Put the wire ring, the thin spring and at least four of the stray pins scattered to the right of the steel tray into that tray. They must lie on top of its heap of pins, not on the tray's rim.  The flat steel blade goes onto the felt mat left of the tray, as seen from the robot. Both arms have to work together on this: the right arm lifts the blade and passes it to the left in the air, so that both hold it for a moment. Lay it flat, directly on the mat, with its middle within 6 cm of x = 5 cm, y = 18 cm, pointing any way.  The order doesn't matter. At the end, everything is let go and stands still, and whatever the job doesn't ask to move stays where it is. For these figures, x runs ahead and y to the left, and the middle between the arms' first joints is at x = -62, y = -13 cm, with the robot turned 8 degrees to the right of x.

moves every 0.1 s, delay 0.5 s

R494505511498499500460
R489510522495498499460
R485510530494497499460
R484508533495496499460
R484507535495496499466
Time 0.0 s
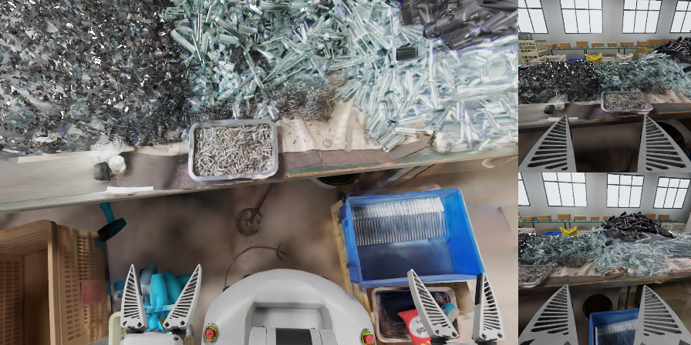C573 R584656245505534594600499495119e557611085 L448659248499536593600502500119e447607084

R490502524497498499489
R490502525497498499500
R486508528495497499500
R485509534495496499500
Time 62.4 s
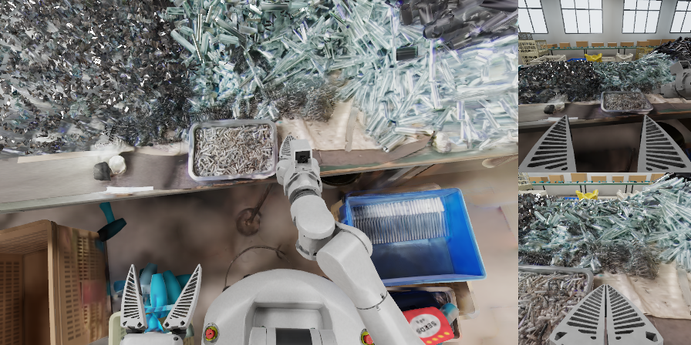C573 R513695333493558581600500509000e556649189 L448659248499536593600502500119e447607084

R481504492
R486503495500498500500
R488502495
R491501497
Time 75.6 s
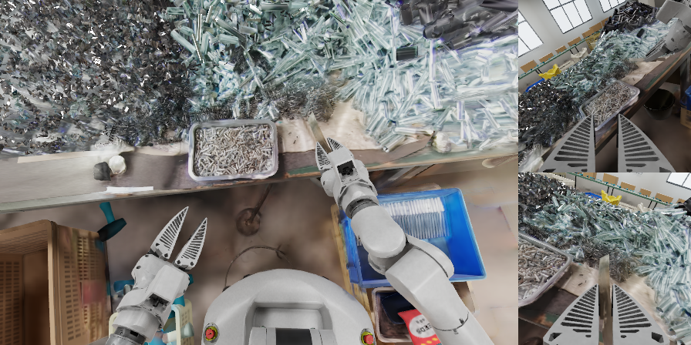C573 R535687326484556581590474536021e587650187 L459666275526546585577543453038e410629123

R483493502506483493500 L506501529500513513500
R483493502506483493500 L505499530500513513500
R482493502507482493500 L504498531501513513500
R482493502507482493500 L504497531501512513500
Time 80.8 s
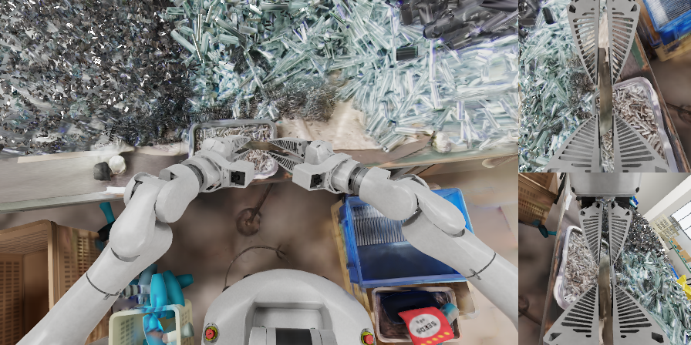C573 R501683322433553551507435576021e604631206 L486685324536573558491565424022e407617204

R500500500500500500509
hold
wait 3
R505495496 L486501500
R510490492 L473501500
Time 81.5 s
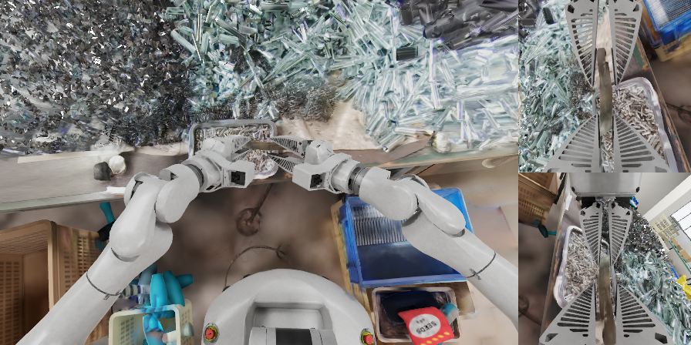C573 R501683322433553551507435576034e604631206 L486685324536573558491565424022e407617204

R513490491 L463504498498499500500
R512494491 L462505495496498500500
R511494491 L461506494496498500500
R508497494 L475505495
R508497494 L475507493496499500500
R509495492 L470506490493498500500
R511493492 L461506490492497500500
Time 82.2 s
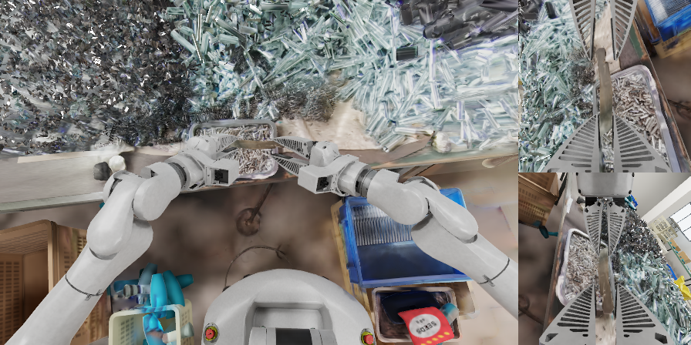C573 R504679320432552552507435575034e609629204 L476684324536574558492564423022e403614201

R508497494 L476503494496498500500
R507498495 L476502495496498500500
R506497495 L471504491494497499500
R507496495 L462505490493497499500
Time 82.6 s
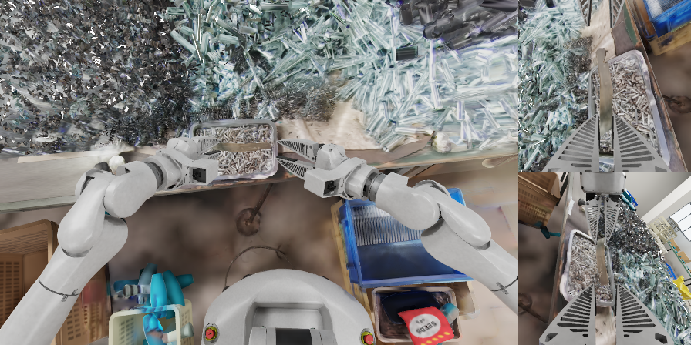C573 R506677317432552552507435575034e612628202 L464686322535577554494559420022e400611199

R505498496 L475503494495498500500
R503501497 L475502494495498500500
R502502498 L469502492494497499500
R502501499 L462503491494497500500e495484502
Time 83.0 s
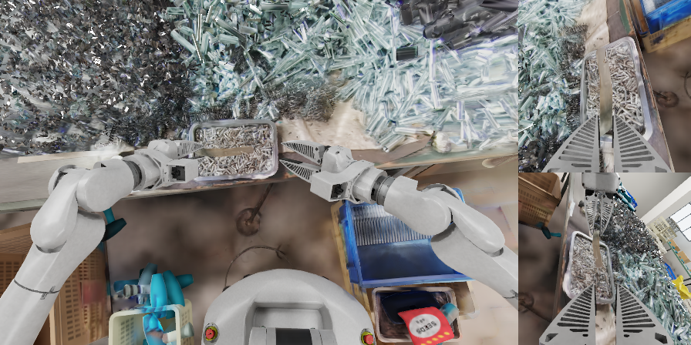C573 R509674315432552552507435575034e615627200 L453687319533581549498552415022e398608197

L475501495496498500500e496485503
L472498497496498500500
L468500494494497499500
L463502492493496500500
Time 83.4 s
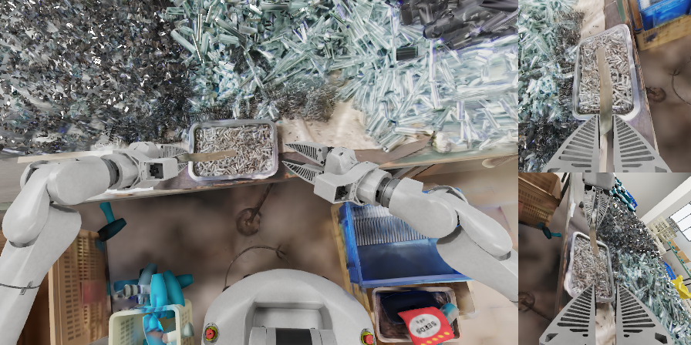C573 R510673314432553552507435576034e617626199 L442689316532585543501545411022e396605197

L477501495496498500500
L477501495496498499500
L471505492494498499500e502486511
L465504492494497499500e503484515
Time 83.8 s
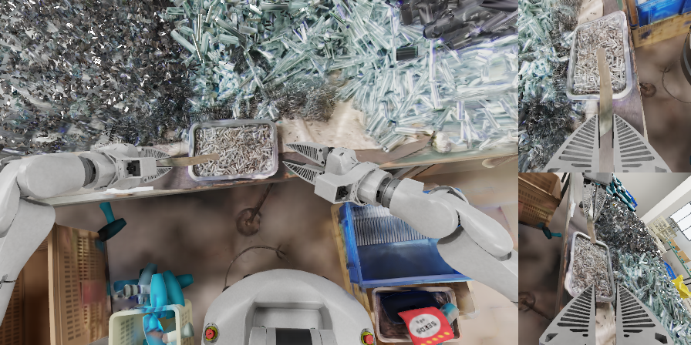C573 R511673314432553552507435576034e617626199 L432690314531587538504539408022e395601198

L474493501498498500500
L483504502499499500500
L487517500498499500500
L486520499
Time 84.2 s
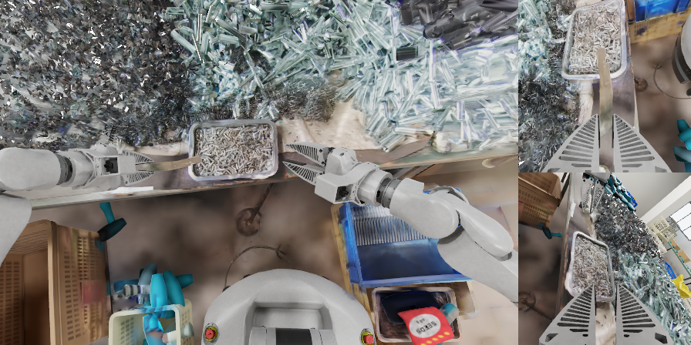C573 R511673314433553552507435576034e617626199 L419693310530591530508529405022e396598200

L490515500499500500500
L491512500e508495515
L494507501e506493512
L493499507
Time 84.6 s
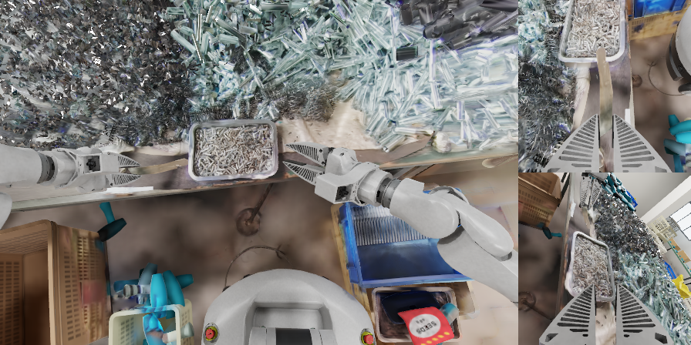C573 R511673314433553552507435576034e617626199 L409695309530592526511524404022e397595205

L496503505
L499506502
L499506501
L498506501e507499509
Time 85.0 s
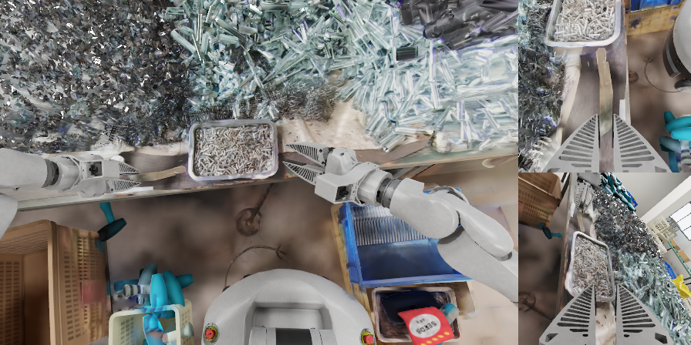C573 R511673314433553552507435576034e617626199 L406703307529593523511521403022e401596210

L498505501e506497509
L498499505
L497500504
L500502502
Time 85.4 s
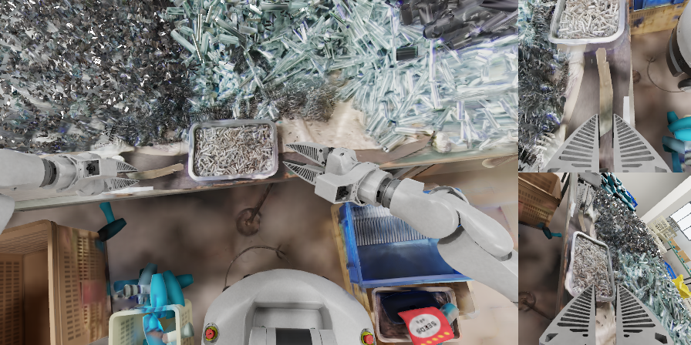C573 R511673314433553552507435576034e617626199 L405704308530592525512522403022e402595212

L501501502
Le504500505
hold
L500500500500500500500
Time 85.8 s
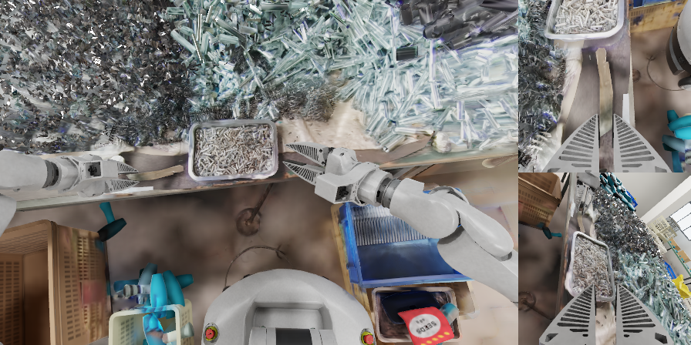C573 R511673314433553552507435576034e617626199 L404706308529592525512522403022e403594214

L500500500
hold
hold
L498501499
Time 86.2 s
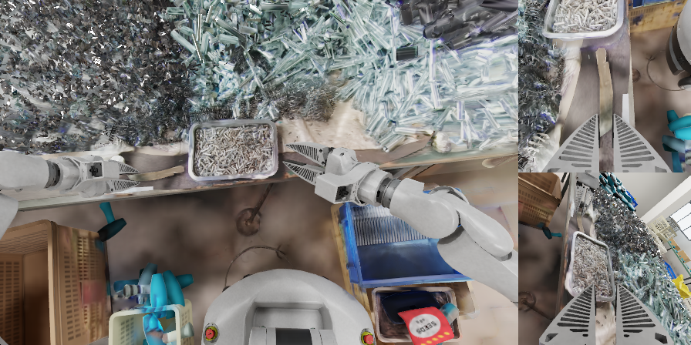C573 R511673314433553552507435576034e617626199 L404706308529592525512522403022e404594214

L498501499
hold
hold
hold
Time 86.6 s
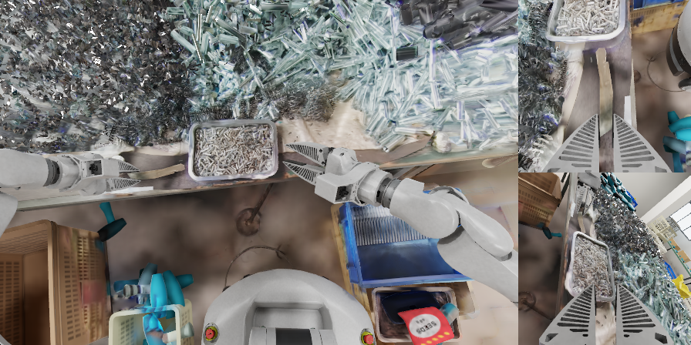C573 R511673314433553552507435576034e617626199 L405706309530592524512522403022e404594215

hold
L500500500501500499514
L500500500501500499512
L501500500500500500507
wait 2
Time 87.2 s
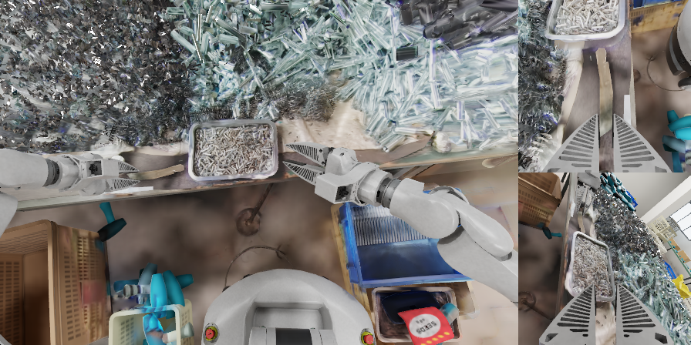C573 R511673314433553552507435576034e617626199 L404706309529593524512522403022e404594215

hold
L499488499
L498475498
L495470491
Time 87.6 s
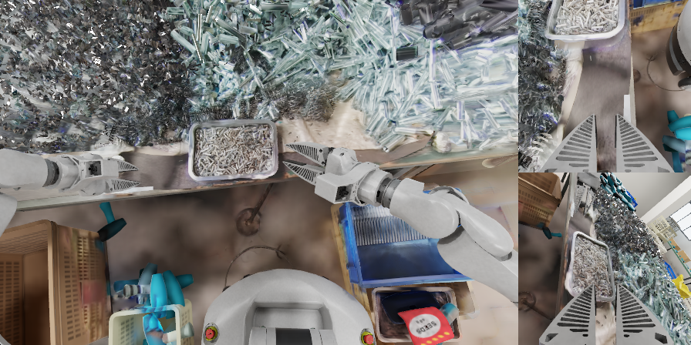C573 R511673314433553552507435576034e617626199 L404706309529592524512522403032e404594214

L493472485
L491474481
L491474481
L493485488
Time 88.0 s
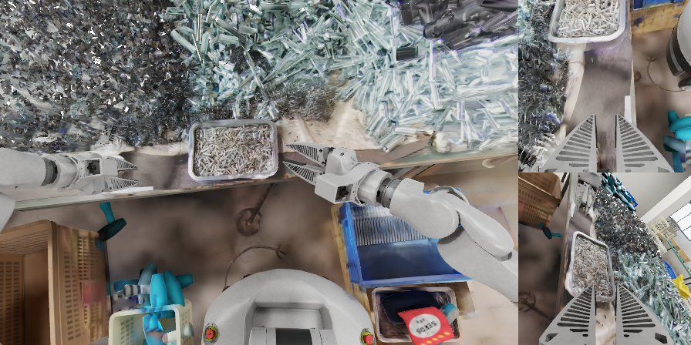C573 R511673314433553552507435576034e617626199 L404703309529592525512522403032e402593213

L496496494
L500500498
L501500498
hold
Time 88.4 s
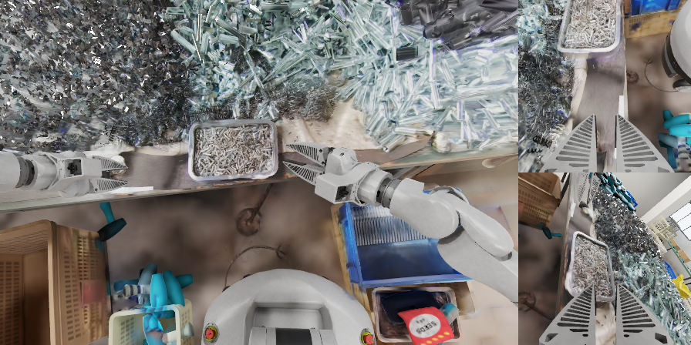C573 R511673314433553552507435576034e617626199 L402691304530592525512523403032e396588204

hold
hold
hold
hold
hold
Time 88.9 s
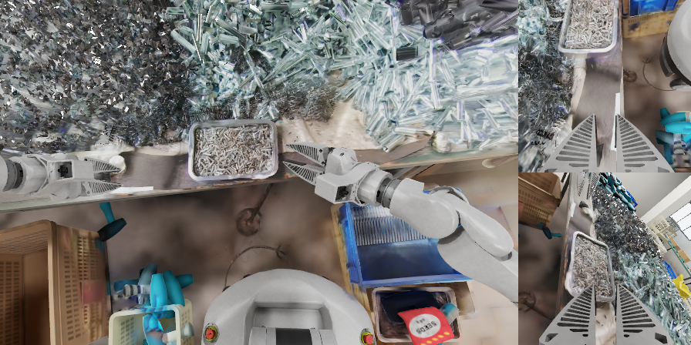C573 R511673314433553552507435576034e617626199 L401688302529592525512522403032e394586202

hold
hold
hold
hold
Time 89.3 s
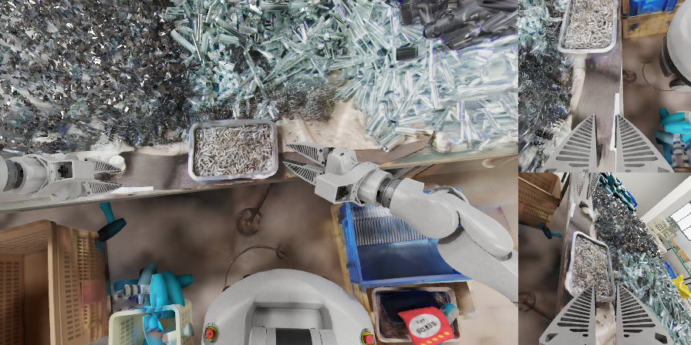C573 R511673314433553552507435576034e617626199 L401688302529592525512522403032e394586201

hold
hold
hold
hold
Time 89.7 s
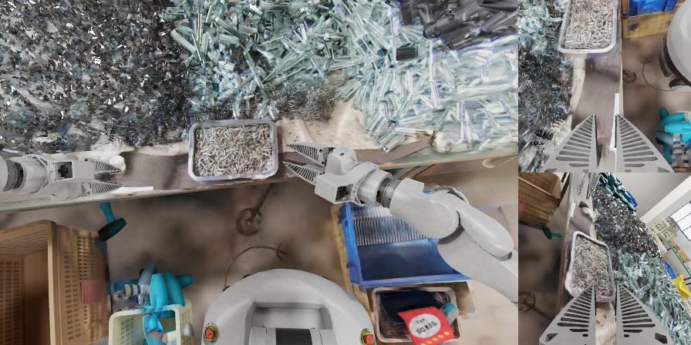C573 R511673314433553552507435576034e617626199 L401688302529592525512522403032e394586201

hold
hold
hold
hold
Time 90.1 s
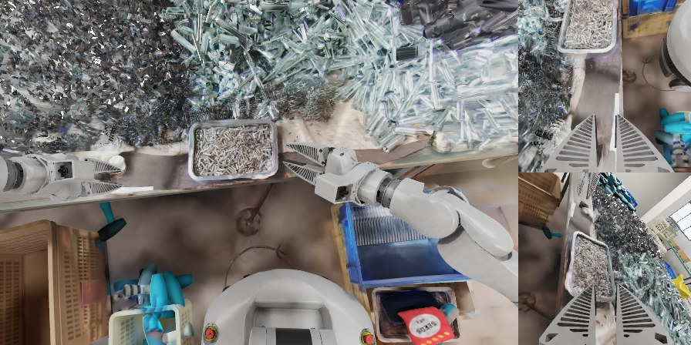C573 R511673314433553552507435576034e617626199 L401688302529592524512522403032e394586201

done
